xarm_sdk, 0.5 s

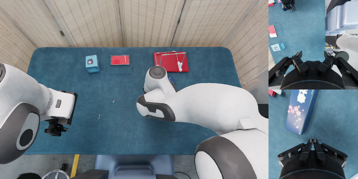R 527 -84 21, 0 0 -100, -76 -65 0, 7. L 331 245 321, 1 -1 -100, -100 1 -1, 85. Camera 233 -13 866, 38 3 -92, 7 -100 0
right.set_servo_cartesian([527.4, -84.4, 21.0, -179.9, -0.1, -49.5])
right.set_gripper_position(71)
left.set_servo_cartesian([331.4, 244.8, 321.3, -179.4, -0.5, -90.7])
left.set_gripper_position(849)

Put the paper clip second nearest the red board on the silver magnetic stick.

right.set_servo_cartesian([522.9, -129.0, 59.9, -180.1, 0.1, -42.1])
right.set_gripper_position(0)
